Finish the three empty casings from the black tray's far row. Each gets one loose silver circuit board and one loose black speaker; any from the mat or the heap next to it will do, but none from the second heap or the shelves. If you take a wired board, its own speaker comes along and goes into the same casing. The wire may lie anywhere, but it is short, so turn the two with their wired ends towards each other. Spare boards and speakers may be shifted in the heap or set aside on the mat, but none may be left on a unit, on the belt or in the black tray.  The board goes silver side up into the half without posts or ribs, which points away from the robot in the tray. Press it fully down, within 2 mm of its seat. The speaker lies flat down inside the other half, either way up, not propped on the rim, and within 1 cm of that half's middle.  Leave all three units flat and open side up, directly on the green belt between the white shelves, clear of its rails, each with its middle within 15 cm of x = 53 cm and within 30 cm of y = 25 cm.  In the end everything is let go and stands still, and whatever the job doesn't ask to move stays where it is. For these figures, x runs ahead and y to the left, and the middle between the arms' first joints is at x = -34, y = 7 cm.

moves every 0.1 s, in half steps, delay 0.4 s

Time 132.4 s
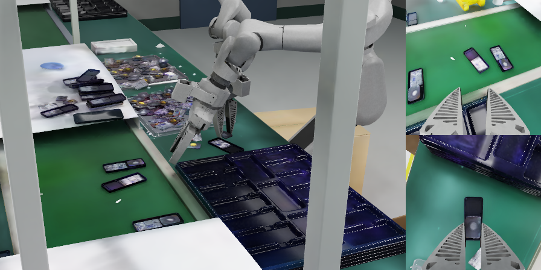C524 R521699698500600501425500434034e517583771 L482687634450587499498500600060e600585622

R506504496
R501500496
R500498496
R500498496
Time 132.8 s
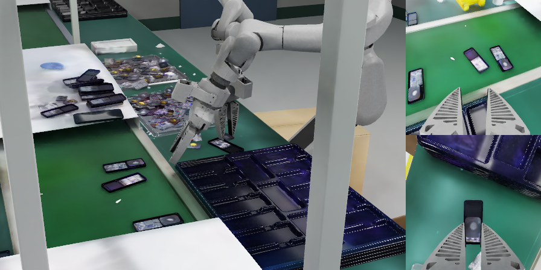C524 R522700697499600500425500434034e517585770 L482687634450587499498500600060e600585622

R500498496
R500498496
hold
hold
hold
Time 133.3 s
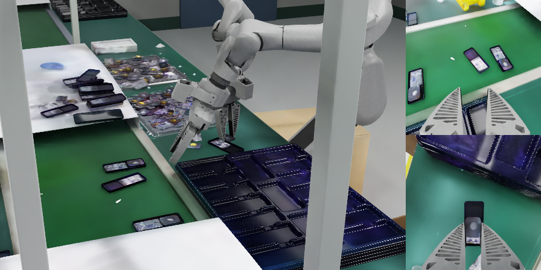C524 R523701697499600500425500434034e517585770 L482687634450587499498500600060e600585622

R511502487498500495490
R519504478495500492490
R525506475495500492490
R517504485496500494490
R511510489
R508512490
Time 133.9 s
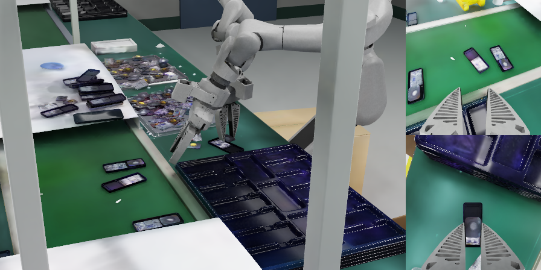C524 R523701695500600499424500435034e518586769 L482687634450587499498500600060e600585622

R508514490499500497490
R507512492
R507512492497498497490
R505508493
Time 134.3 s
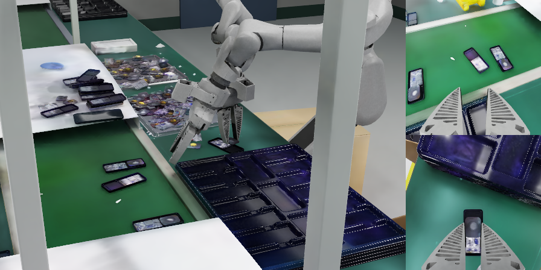C524 R526702692504600497424501435034e518588769 L482687634450587499498500600060e600585622

R499510497
R498512499
R497510501
R497506501
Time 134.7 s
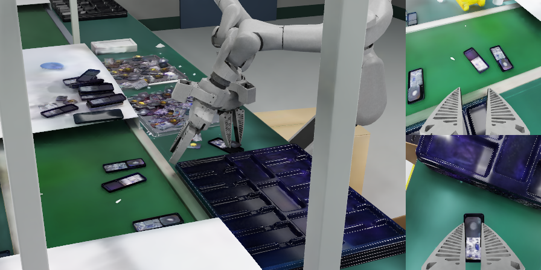C524 R528704691506600496424502435034e518590769 L482687634450587499498500600060e600585622

R497504501
R499504502
R499504502
R497504501
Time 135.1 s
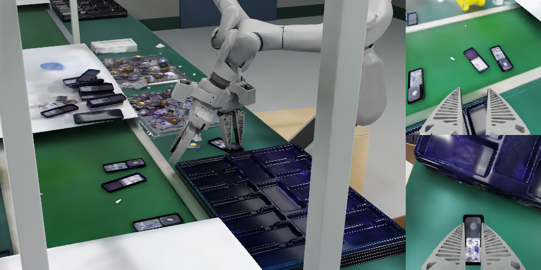C524 R528705690506600495424502435034e519591769 L482687634450587499498500600060e600585622

hold
hold
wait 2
R502500501500500500517
R502500501500500500517
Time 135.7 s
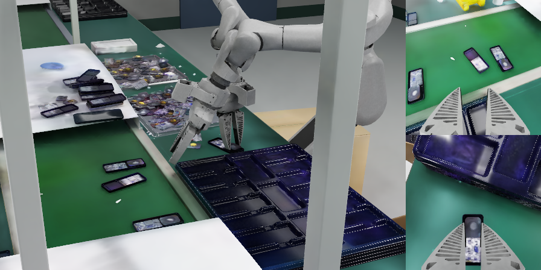C524 R527705690506600495424501435034e519591769 L482687634450587499498500600060e600585622

R500500500500500500513
hold
hold
hold
hold
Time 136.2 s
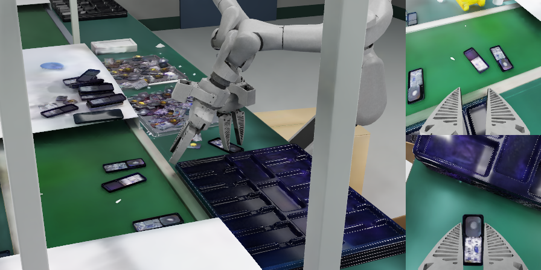C524 R528706691506600495424501435048e518591769 L482687634450587499498500600060e600585622

R498470506
R496440511
R491434507
R480446524
R476452546
R471454553
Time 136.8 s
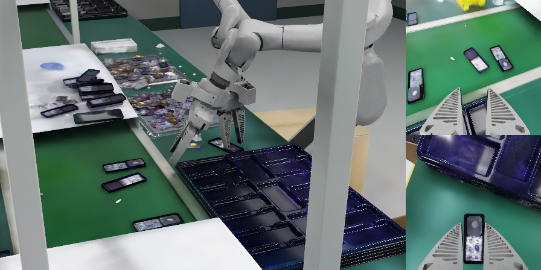C524 R528703691506600496425502434049e518589770 L482687634450587499498500600060e600585622

R469470559
R467484564
R465488568
R463486567e493492572 L517502524500510500500
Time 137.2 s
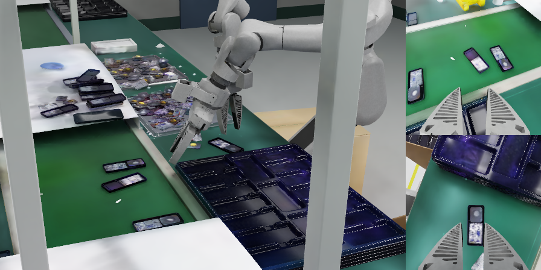C524 R525693697506600495425501434049e515582777 L482687634450587499498500600060e600585622

R466486566e497494574 L536502546500520500500
R470490568 L547504555500526500500
R467490569 L549506551500526500500
R464486565 L549506551499526497500
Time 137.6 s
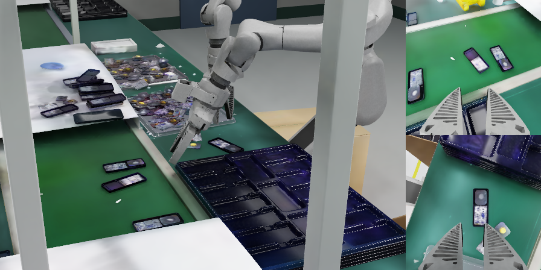C524 R519690710506600496425501434049e512577789 L483687635450587500499500600060e601584621

R465486564 L549504551499524497500
R465486564 L546502552500524500500
R466486566 L546504552500526500500
R467486564e521500568 L546504554500526500500
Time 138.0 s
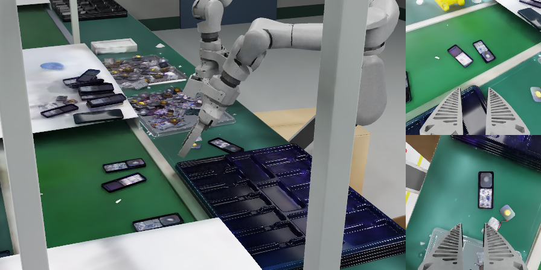C524 R512689724506600496425502434049e513575803 L491687646451587509516499599060e607583619

R479488537e514506542 L526500532499514502500e518508498
R493494512 L527500534499514502500e518510498
L546512548499522497500
R501496498 L550508554501526498500
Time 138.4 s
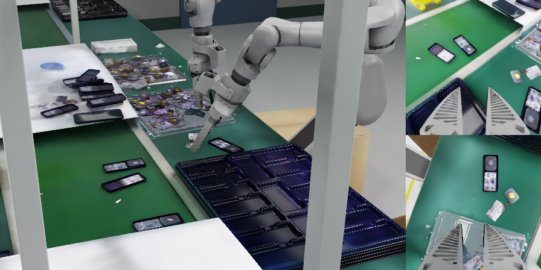C524 R506687738506600496425502434049e515572816 L500688657454587517534499594060e611582618

R501496498 L546504552500524500500
R499498497 L545502556500526500500
R499498497 L545502556500526500500
L541502555500524500500
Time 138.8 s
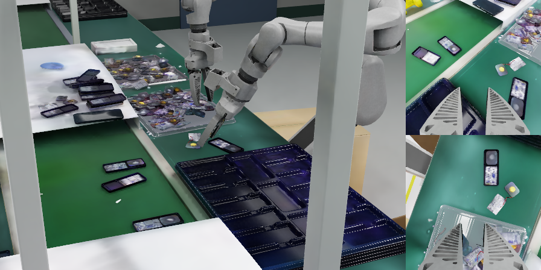C524 R504687741506600496424501435049e517573820 L507688666456587523546500589060e615583618

L540504556499524502500
L539506554499524502500e511514500
L526504534502514501500e508514501
L527524525501508498500
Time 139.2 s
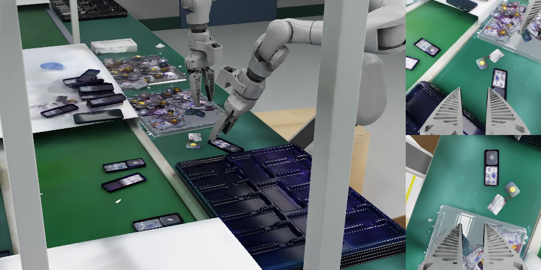C524 R504687741506600496424502435049e517573821 L516689676461587530561499579060e618583617

L520526521500508500500
L517524524500508500500
L512518520500506500500
L509514516500506500500
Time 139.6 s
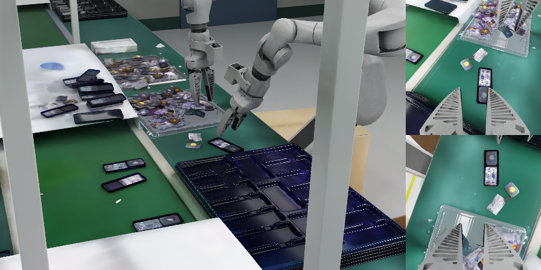C524 R504686741506600495424501435049e517573820 L523690685465587535570500571060e619584617

L506510513
L504508512
L505508510502504501500
L503508510
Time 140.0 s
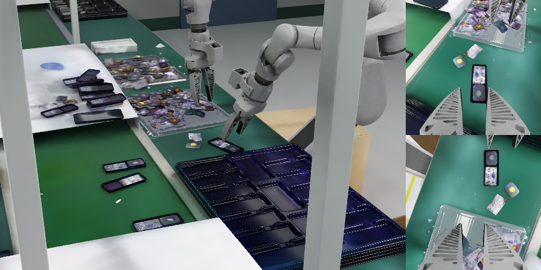C524 R504686741506600495424501435049e517573820 L526695688467587536573500568060e619586618

L503508508
L502508505499502502500
L499504504
L499502504e504512501
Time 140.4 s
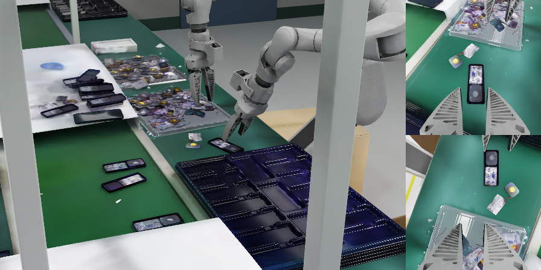C524 R504686741506600495424501435049e517573820 L527696690468587538575499566060e618587618

Le504512501
L507508503
L504502501
hold
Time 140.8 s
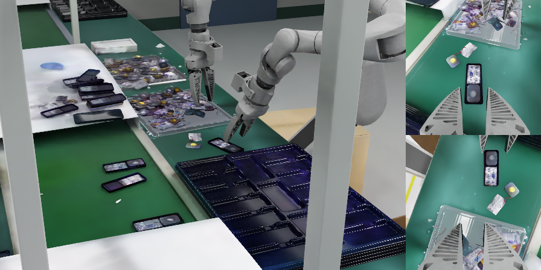C524 R504686741506600495424501435049e517573820 L527697691468587538575500566060e619588618

hold
L490512509
L485522516
L485526516
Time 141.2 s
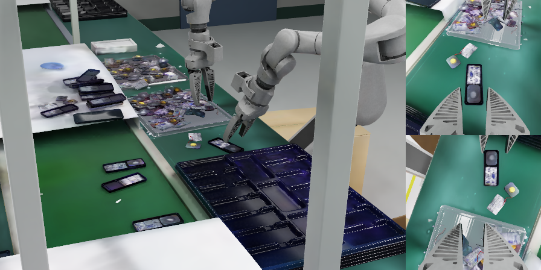C524 R504686741506600495424501435049e517573820 L528698691468587538576499565060e619589618

L489520511
L496518505
L500518500
L499518497
L496514499
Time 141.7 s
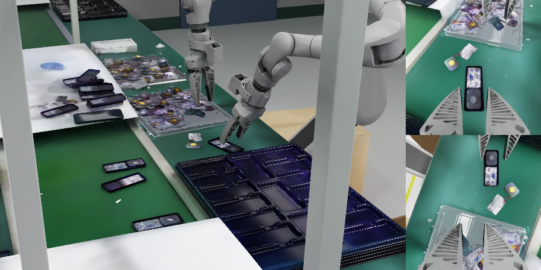C524 R504686741506600495424501435049e517573820 L525701694468587538576500565060e616592619

L497512501
L499512502
L499512502
L497510501
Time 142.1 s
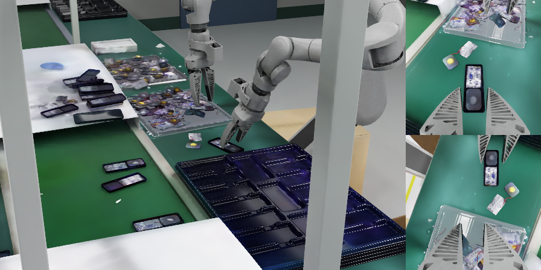C524 R504686741506600495424501435049e517573820 L525704694468587538576500565060e615594619

L497504501
hold
hold
hold
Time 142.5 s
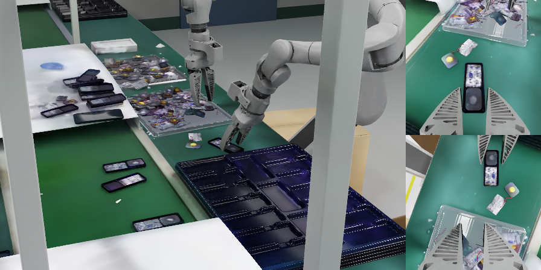C524 R504686741506600495424501435049e517573820 L526706694468587538576500565060e614595620

L497500501500502500493
L498500499500502500493
L499500502500500500486
L500500500500500500486
L502500501500500500486
L502500501500500500486
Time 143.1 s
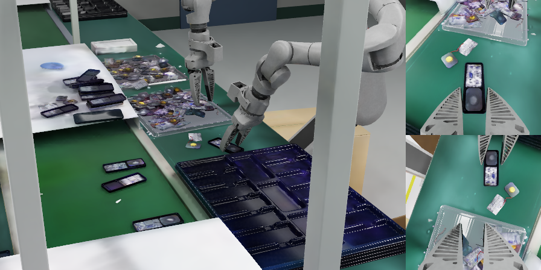C524 R504686741506600495424501435049e517573820 L525707694468587538576500565056e614595620

L501500503500500500493
L502500501500500500493
L498470499500498500493
L494440498500496500490
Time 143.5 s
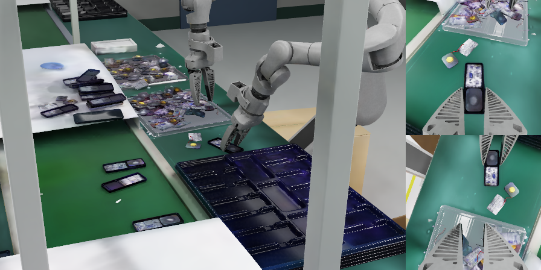C524 R504686741506600495424501435049e517573820 L525707694468587538576500565049e614595620

L479416481500486500490
L467406468500476500490
L462440449497474501490
L463476436497476501490
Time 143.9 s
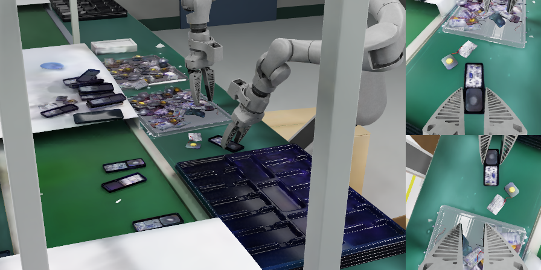C524 R504686741506600495424501435049e517573820 L525703695468587538576499565049e615594619

L467492429498474499490
L465496429498474499490
L467502429499476497490
L467502429501476498490
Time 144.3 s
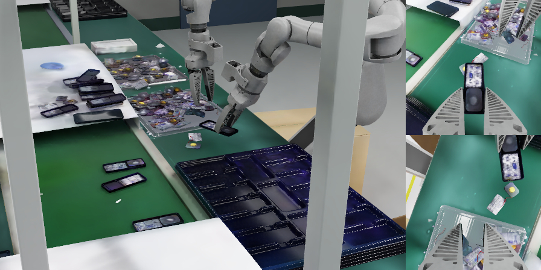C524 R504686741506600495424501435049e517573820 L519689688462586533565500576049e616588618

L480500458500484500490
L478500457500484500490e499510502
L470500445500480500490
L470508433501476498490
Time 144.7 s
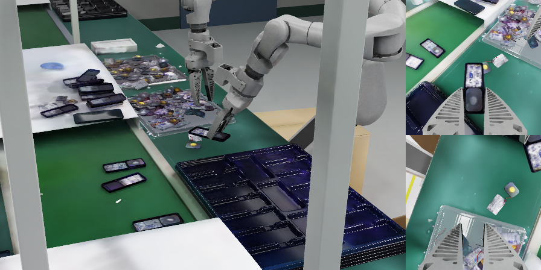C524 R504686741506600495424501435049e517573820 L512688675457587526551500586049e617588618

L485506462501484498490
L479502460500484500490
L471502448500480500490
L464500432500476500490
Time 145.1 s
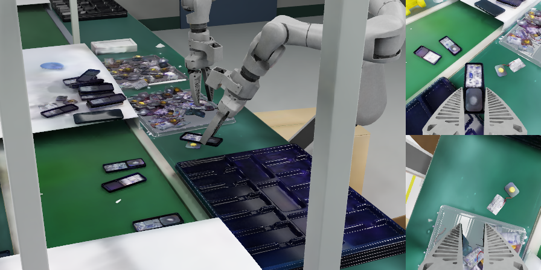C524 R504686741506600495424501435049e517573820 L506687664454586520539500592049e617588618

L477498461500486500490
L475496460500486500490
L469498447500480500490
L464498432500476500490
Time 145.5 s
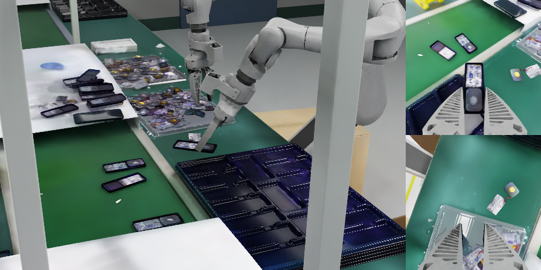C524 R504686741506600495424501435049e517573820 L501688654452587513527500596049e615589619

L478498462500486500490
L477496461500484500490
L469498447502480501490
L462496432500476500490e472494506
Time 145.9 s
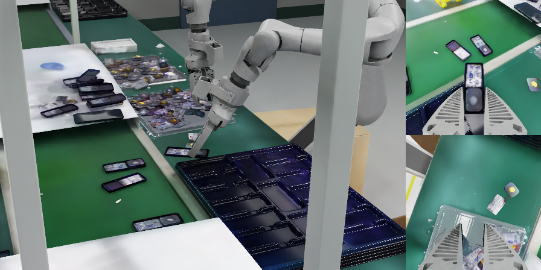C524 R504686741506600495424501435049e517573820 L496688644451587507514500599048e613590619

L475496460500484500490e480490503
L468488460501484503490
L463492445501480503490
L461496434499476502490
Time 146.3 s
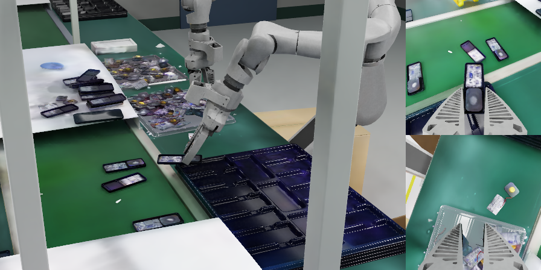C524 R504686741506600495424501435049e517573820 L491689634451587501502500600048e609591620

L473496464500486500490
L473496464502486501490
L469498447500480500490
L463498434500476500490
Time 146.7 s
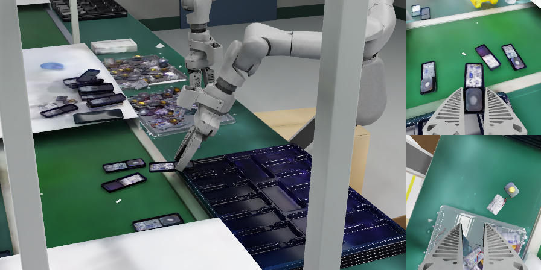C524 R504686741506600495424501435049e517573820 L485688623451587494488500599048e605590621

L473496466501484503490
L473514470499488502490
L469536464500488500490
L467540459500488500490
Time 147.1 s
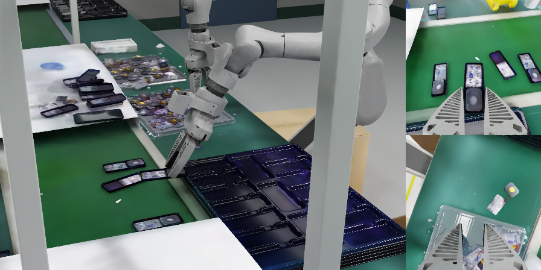C524 R504686741506600495424501435049e517573820 L480689613452587488476500597048e599591623

L475518477499492502490
L484520492
L487530495
L491534495
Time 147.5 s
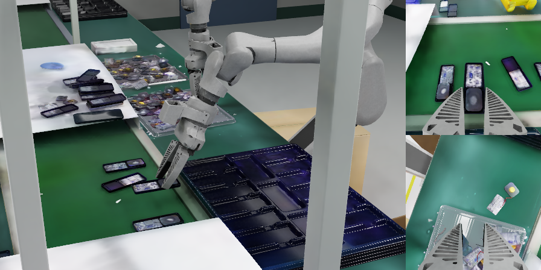C524 R504686741506600495424501435049e517573820 L475694606454587484467500594048e592591626

L493526497
L494522498
L495518496
L495514496
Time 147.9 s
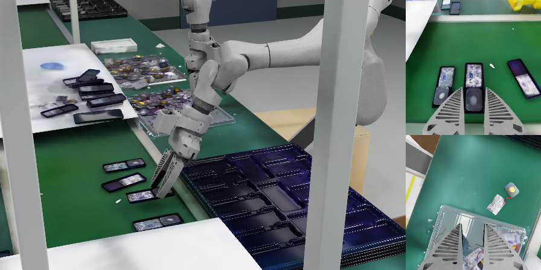C524 R504686741506600495424501435049e517573820 L472699604454587482465500594048e587593629

L497508497
L496508499
L497510497
L499512497
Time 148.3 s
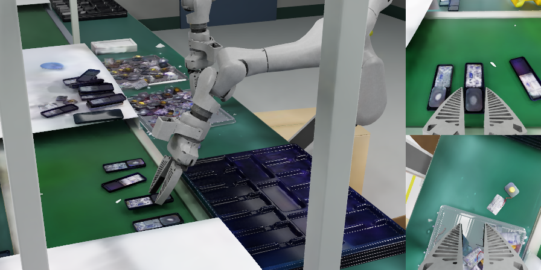C524 R504686741506600495424501435049e517573820 L472703603454587483464500593048e585594631

L499510497
L501506498
L501502498
L500502496
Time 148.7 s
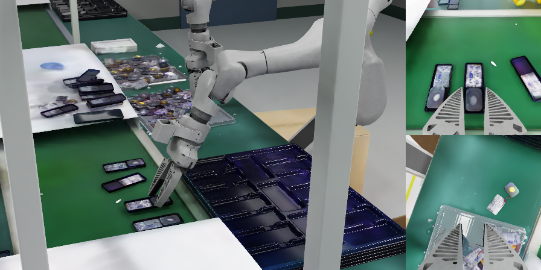C524 R504686741506600495424501435049e517573820 L471705603453587483464500593048e584594632

L500500496
L500500496
hold
hold
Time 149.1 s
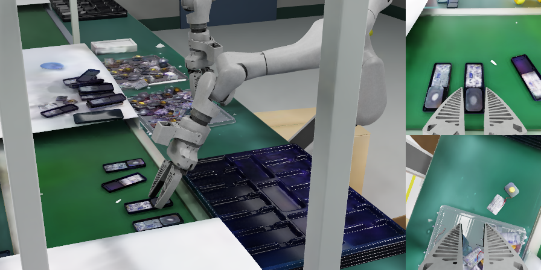C524 R504686741506600495424501435049e517573820 L471706604454587483465500594048e584595632

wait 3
L500500500500500500514
L500500500500500500514
L500500500500500500511
hold
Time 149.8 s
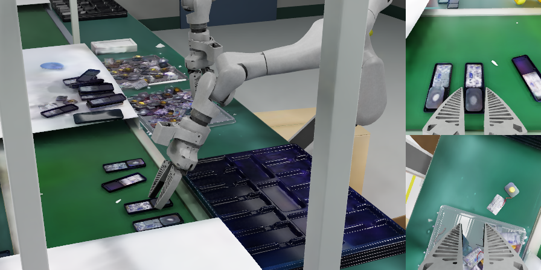C524 R504686741506600495424501435049e517573820 L471706603453587482465500593048e584595632

hold
hold
hold
L503466503
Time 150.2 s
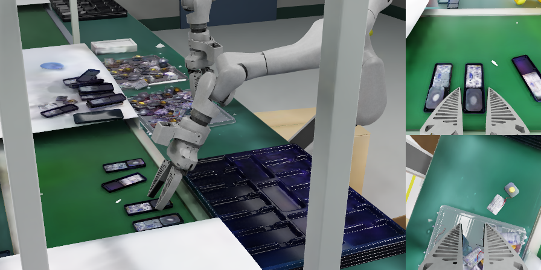C524 R504686741506600495424501435049e517573820 L471706603453587482465500593060e584594632

L503432508
L518414526
L527412541
L539444554
L544474558
L543490555
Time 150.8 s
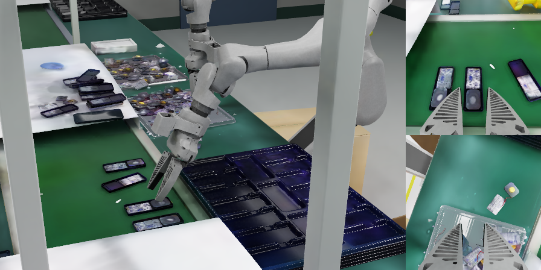C524 R504686741506600495424501435049e517573820 L471697604453586482464500593060e587593630

L527496534
L521496529
L518492531
L518492531
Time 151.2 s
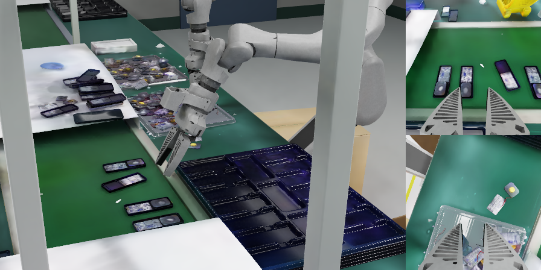C524 R504686741506600495424501435049e517573820 L477686614453586482464500593060e596593625

L517494524
L514494520
L511496517
L507496516
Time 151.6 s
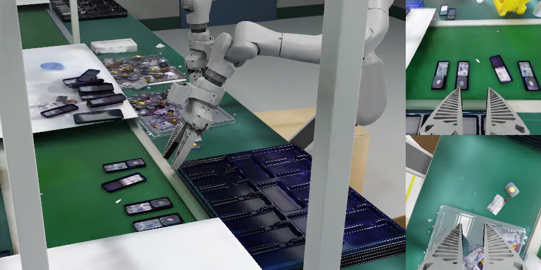C524 R504686741506600495424501435049e517573820 L481684620453586482465501594060e600595623

L508498514e504482495
L508496514e505478493
L501484509
L500488511
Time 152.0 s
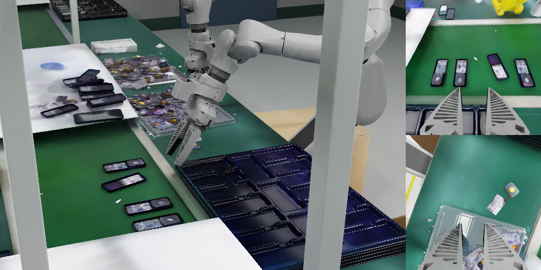C524 R504686741506600495424501435049e517573820 L484683623453586482465501594060e602595623

L503498508
L504500506
L502500505
L502500505
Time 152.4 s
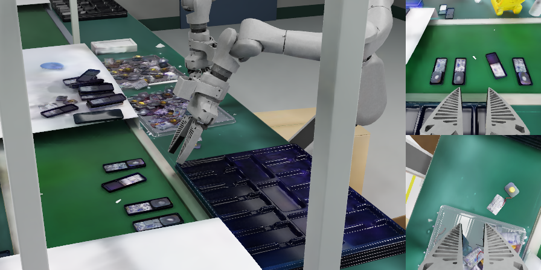C524 R504686741506600495424501435049e517573820 L485682625453586482465501594060e602593622

L502500505
L502500505
hold
hold
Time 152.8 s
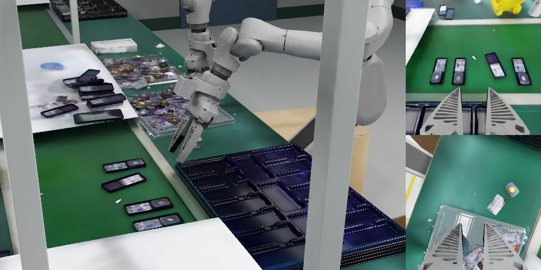C524 R504686741506600495424501435049e517573820 L485682625453586482465501594060e603592622

hold
hold
hold
hold
